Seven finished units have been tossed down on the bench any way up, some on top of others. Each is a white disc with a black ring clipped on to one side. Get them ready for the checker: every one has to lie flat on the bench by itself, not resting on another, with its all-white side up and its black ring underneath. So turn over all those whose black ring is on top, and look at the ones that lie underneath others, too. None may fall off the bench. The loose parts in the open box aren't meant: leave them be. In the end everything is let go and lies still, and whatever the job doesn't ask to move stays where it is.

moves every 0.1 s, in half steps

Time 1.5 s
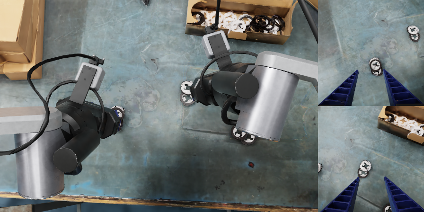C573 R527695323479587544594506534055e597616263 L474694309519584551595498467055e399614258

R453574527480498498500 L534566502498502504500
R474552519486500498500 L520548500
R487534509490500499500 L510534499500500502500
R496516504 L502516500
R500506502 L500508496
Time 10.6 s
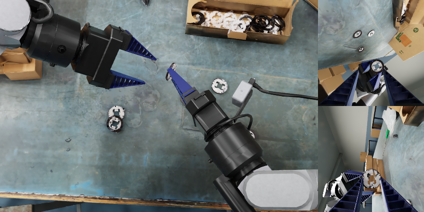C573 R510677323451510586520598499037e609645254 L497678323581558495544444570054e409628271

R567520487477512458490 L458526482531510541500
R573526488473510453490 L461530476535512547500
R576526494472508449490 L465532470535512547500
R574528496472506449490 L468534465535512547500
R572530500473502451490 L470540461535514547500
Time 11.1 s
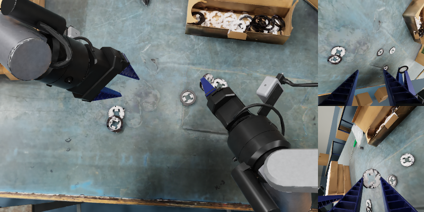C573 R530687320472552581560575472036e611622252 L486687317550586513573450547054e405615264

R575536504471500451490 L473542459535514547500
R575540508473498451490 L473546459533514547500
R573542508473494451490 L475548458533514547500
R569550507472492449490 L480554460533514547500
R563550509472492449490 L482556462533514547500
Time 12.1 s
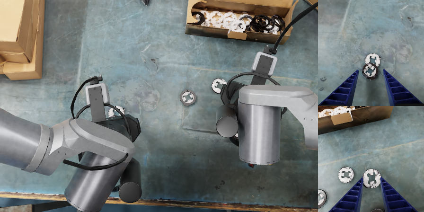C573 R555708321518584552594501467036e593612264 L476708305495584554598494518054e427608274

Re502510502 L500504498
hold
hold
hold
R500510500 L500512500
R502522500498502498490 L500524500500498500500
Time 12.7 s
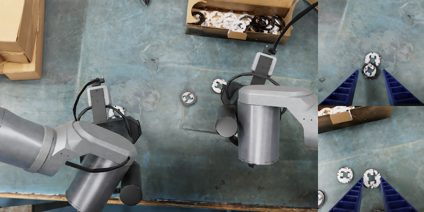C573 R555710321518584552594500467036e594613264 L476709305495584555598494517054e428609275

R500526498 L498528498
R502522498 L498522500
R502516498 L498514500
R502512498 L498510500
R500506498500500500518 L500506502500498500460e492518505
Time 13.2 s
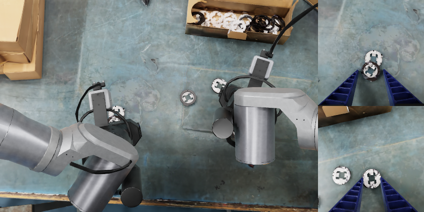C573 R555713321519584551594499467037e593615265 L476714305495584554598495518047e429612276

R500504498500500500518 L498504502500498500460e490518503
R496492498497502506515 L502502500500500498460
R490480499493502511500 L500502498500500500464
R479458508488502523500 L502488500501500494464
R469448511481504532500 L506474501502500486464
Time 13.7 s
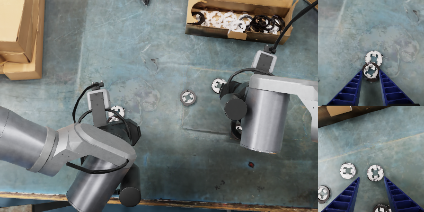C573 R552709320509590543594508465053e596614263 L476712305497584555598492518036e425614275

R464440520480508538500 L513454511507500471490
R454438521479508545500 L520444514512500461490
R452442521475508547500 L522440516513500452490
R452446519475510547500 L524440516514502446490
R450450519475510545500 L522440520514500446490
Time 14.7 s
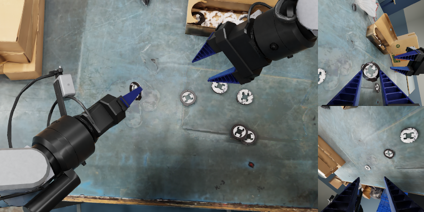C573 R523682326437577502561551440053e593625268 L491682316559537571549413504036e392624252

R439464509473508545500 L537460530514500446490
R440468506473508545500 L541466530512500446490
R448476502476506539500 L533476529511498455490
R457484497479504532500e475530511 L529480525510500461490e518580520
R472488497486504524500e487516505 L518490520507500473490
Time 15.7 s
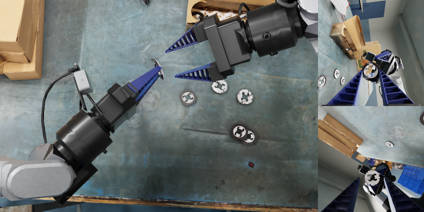C573 R508675326412546490537554424053e584637273 L503674323568497573504400492036e395646258

hold
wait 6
R487500493500496502500
R472500487500492502500
R470500485500492500500
R475498489
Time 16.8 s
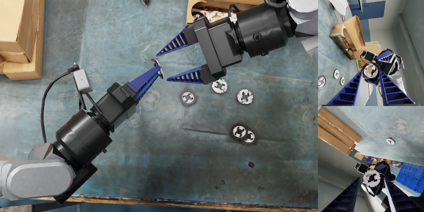C573 R503674323412545487539554426053e581637274 L502674323568497573504400492036e395645258

R485500492 Le505484510
R493500493 Le507482511
R498502498500498500460
R498502498500498500460
R500502500502500500461
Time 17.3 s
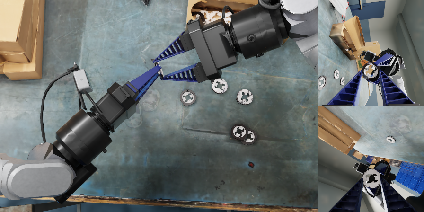C573 R501674322412545485540554426036e581637274 L502674324568497573504400492036e396644259

R500500500502500500464
R500502500500500500464 L500500498498500500518
R500502500500500500464 L500502498498500500518
R514506502505500493490 L494500497500498500515
R527510505511498487490 L489500493
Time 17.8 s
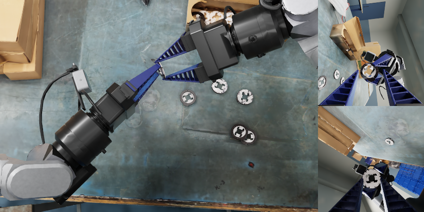C573 R503675323414549487542554427036e582635274 L502673323568497574504400492053e396643259

R539514504520494476490 L479502488500494500500
R546522499527492467490 L470502485500492500500
R550528495532492460490 L466504482498492500500
R549534487535490454490 L462502480498490500500e489484487
R546536479537488452490 L461502478500488498500e491484487
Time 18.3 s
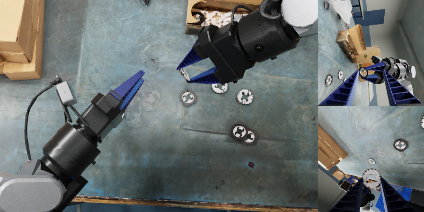C573 R516683323437578500565553446036e590623269 L493673319561496579504400492053e392641255

R544538475537486454490 L463500478500490498500
R541544471535486454490 L461502478498490500500
R541546471535488452490 L459502478500490500500
R537548470535488452490 L466504480500492500500
R535550470535488454490 L470506485498492500500
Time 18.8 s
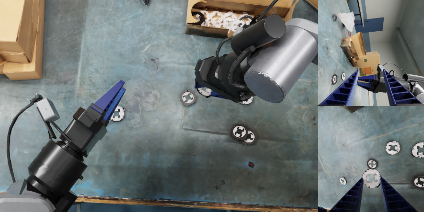C573 R528695318475593526589533468036e592608263 L484673315554495584504400492053e389639250

R533554470535486454490 L481502488498494500500e500488502
R531556471535486452490 L487502491e505488508
R521550474528488459490e430472520 L496500496
R516542478522490463490
R513528491517494474490
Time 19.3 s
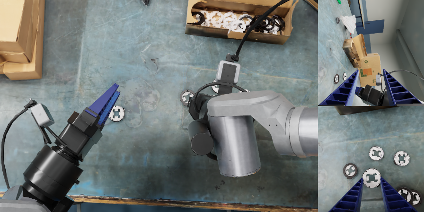C573 R534707314506586551598505481036e579601265 L481674313553496585504400493053e389637250

R507518491510494485490e480520518
R506508495503498494490e499518510
R497508492
hold
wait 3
R500510498
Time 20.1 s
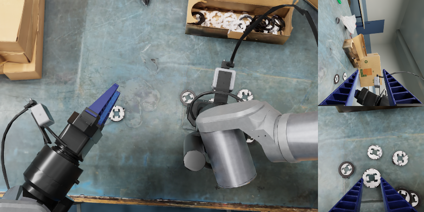C573 R535709313509584554599501483036e577604268 L481674313553496585504400493053e389637250

R500520498
R502524498500500498490
R502520498e509532513
R502514498e517532510
R500510498
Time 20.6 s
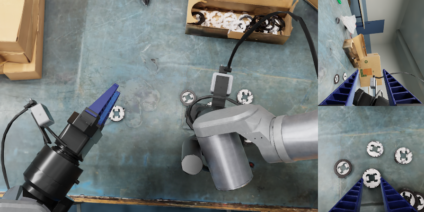C573 R535714313509584554599500483036e578609270 L481674313553496585504400493053e389637250

R500504502500500500518
R500502502500500500518
R504488498498494498515e522506496
R506474495498490498500e533498488
R515466486496480496500
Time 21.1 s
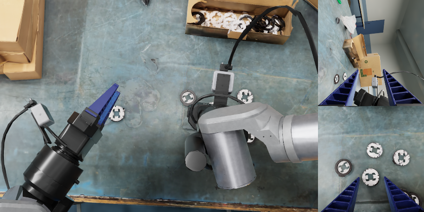C573 R536711312507585553599498490053e583609268 L481674313553496585504400493053e389637250

R522462478493468495500
R533468470491460493500
R540480464489456491500
R544494459489456491500
R544502461489456493500
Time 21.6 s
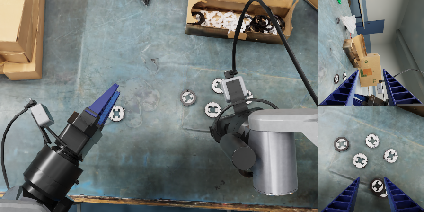C573 R545705304494589545595491530053e597604256 L481674313553496585504400493053e389637250

R537512466489462493500
R526516477493468495500
R514514484496476496500e523512486
R509512489496486496500
R502506496498494498500
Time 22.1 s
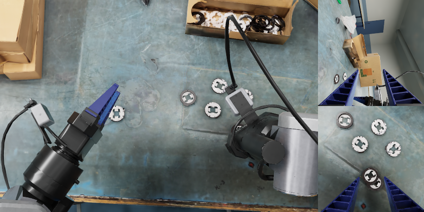C573 R550708300489592538585489551053e604605251 L481674313553496585504400493053e389637250

hold
hold
hold
R500512500
R500522498
R500524496
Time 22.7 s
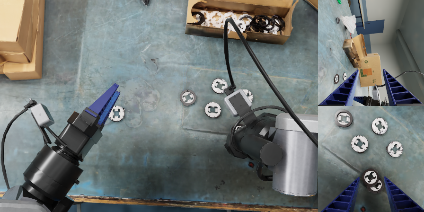C573 R550711300488591539585489551053e604606252 L481674313553496585504400493053e389637250

R500522496
R502516498
R502510498
R500504500498500500460
R502504500498500500460 Le505498510
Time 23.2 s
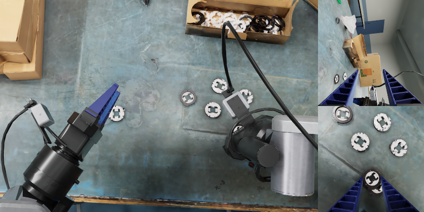C573 R549714299488592538585490552038e603607253 L481674313553496585504400493053e389637250

R502502500500502500461 Le505498510
R502502498500500500464
R496490500494506505464
R492478503491512507464
R482460518486522516490
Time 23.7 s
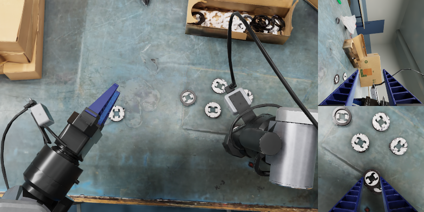C573 R548711299487594532589497546036e603607253 L481674313553496585504400493053e389636251

R474450525478532522490
R466442538475540527490
R460442540469542531490
R457446545469540533490
R457450545467540534490
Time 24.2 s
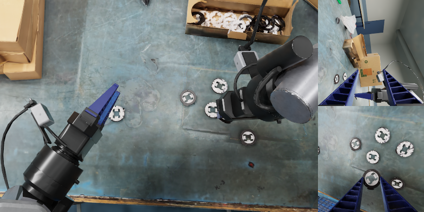C573 R538698306468594512595531508036e601607256 L481674313553496585504400493053e390636251

R452450543468538536490
R451452546468538536490
R446454544466536536490 L506500503
R442454544466534538490 L515500506
R440454545466532538490 L526496513502498500500
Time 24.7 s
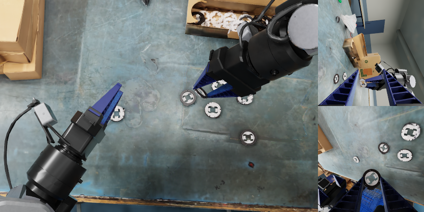C573 R522685316439580498575556465036e595616264 L483674314552497585504400493053e391638253

R438456541464530538490 L534496518
R435460535462528538490 L543496522
R435464529460528538490 L547496525
R444472520463522534490 L543494522
R455480511469516529490e485560514 L534494518
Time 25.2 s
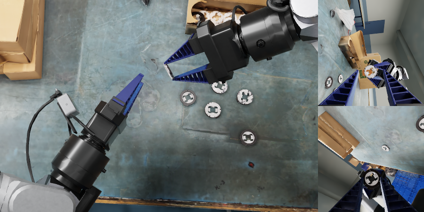C573 R506675323416553492543558431036e587628271 L494674319552496585504400493053e398642262

R470488503478510518490e495552507 L522496514
R480492500485506514490 L515496510502500498500
R490492501493502507490 L507496507
L500498504
hold
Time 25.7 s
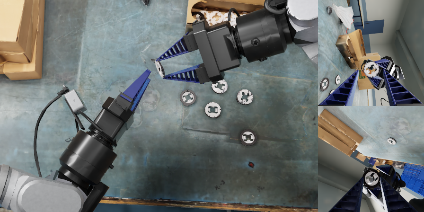C573 R502674323411545490536554424036e586635272 L497674320552495585503400493053e401644265

hold
hold
L513498509
L528496515502502502500
L532494517
L528496515
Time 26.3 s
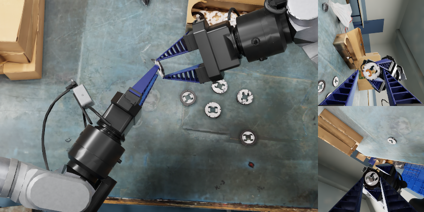C573 R502674323411545490536554424036e586635272 L502673323553495585504400492053e404645267

L519498510
L509498505
L504500504500500500460
L502498502500500500460
L502498502500500500461
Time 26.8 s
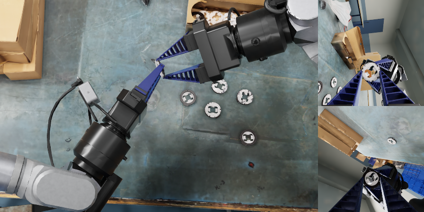C573 R502674323411545490536554424036e586635272 L504673324553495585504400492037e406645269

L500500500500500500464
R500500498500500500518 L500500500500500500464
R500500500500500500518 L500500500500500500464
R510504503508500495515 L490504497497500506490
R521510508513500491500 L477508492493500513490
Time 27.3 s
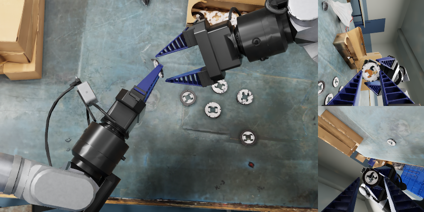C573 R504674323412548492537556426053e587633272 L502674324553498585507400494037e405643268

R531518507522496480500 L463512490488500523490
R533526507531492473500 L454520487485500532490
R530528503539488466500 L448520487482500540490
R528536499542486459500 L446526488479502545490
R523538493542482459500 L449522491481502544490
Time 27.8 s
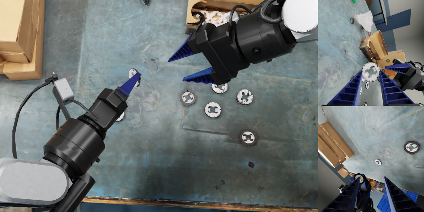C573 R512682325431572505561562450053e591623269 L489681322548531582541409510037e397626259

R521540490540480460500 L449528495479500547490
R519542488538480460500 L451528497479500547490
R515542488538476460500 L452528499481500544490
R513546487536474460500 L452532501481500544490
R513546487534472462500 L452536503481500546490
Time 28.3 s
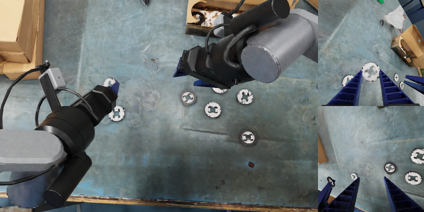C573 R516693324458588523588545485053e590612266 L475692320526564572575439527037e400612258

R510548485534470462500e482474500 L454538505481500546490
R508548485536470464500 L454542507479500547490e546484537
R504548483535466466500 L458544506479498547490e557492546
R506548483534464464500 L464546506481498546490
R507542487529470471500 L474540505482500542490
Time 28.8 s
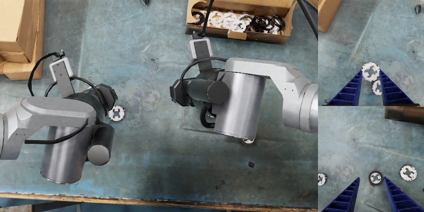C573 R519705323478587544597513522053e583606267 L465704320494582557592483534037e414608268

R505536487524472475500 L478534504484498536490
R505524493516482484500 L487522505490498523490
R503518492509488491500e507522507 L490514505496500515490
R504510496504494496500e511520505 L494508501497500506490
R499506494 L496504498
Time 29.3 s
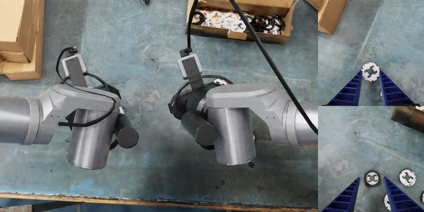C573 R519709322481584552594500535053e581608269 L462708321481584552594500535037e424608273

hold
hold
hold
R504512498 L498514498
R506524495 L498524498
R505530491 L500526498
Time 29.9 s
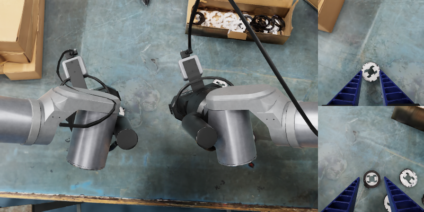C573 R520711322481583552594500535053e581610269 L462711320481584551593500536037e425610274

R503526492 L500524498
R501518494 L500516500
R502514496e511524505 L500510500
R502508498498500498460e513524505 L502504500500500502518
R502506498498502500460 L500504500500500502518
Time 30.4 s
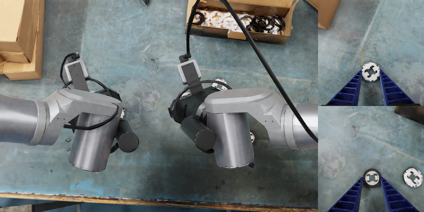C573 R519714321481584551594500535038e582614270 L462714320480584551593500536045e425611275

R504506500498502500460 L502490502497500494515e479504494
R504504498498500500464 L506478501493500489500e466498486
R502492498501506506464 L517460504488496477500
R500478498501510514464 L523450510484496467500
R494460497503516528490e554510478 L528440519482494460500
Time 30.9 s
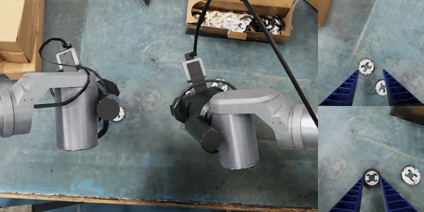C573 R520711321477581553595507529037e587615268 L465706320496592540592488538053e416610270

R490448497504524538490e567518471 L532440519477492456500
R487446493505528548490 L535440522477492454500
R485442494508528555490 L532446521477492452500
R485444490508526557490 L533448523475490454500
R483444490510524557490 L535450522475490454500
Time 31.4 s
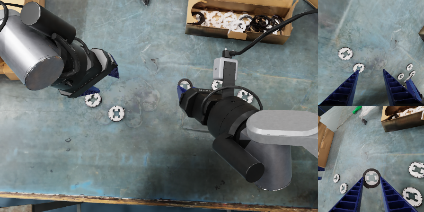C573 R516695321459561568586550507037e604623259 L475692323535592518578461549053e408613265

R481446490512522559490 L540452520475492454500
R481450492512522559490 L540454516475492456500
R477452492511518561490 L544456513473492455500
R475452495511514561490 L545460511473494455500
R472458499509512561490 L545466509473494457500
